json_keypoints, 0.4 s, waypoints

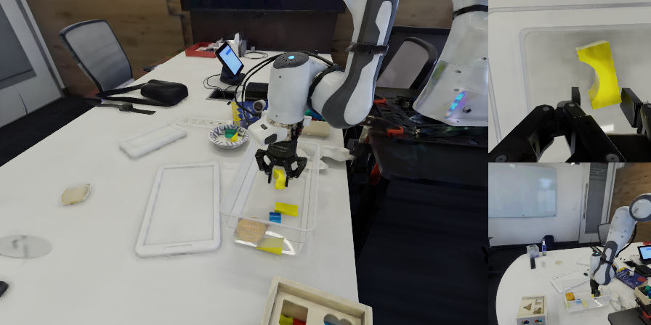R 434 228 34, 0 -7 -100, -99 11 0, 46. Camera 415 783 510, 17 -78 -60, -98 -21 0
{"arm": {"points": [434.5, 235.8, 153.7, 466.7, 224.3, 34.1, 401.6, 231.5, 33.8]}}

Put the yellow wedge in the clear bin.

{"arm": {"points": [450.4, 225.3, 251.8, 481.9, 215.2, 131.8, 416.2, 220.7, 132.2]}}
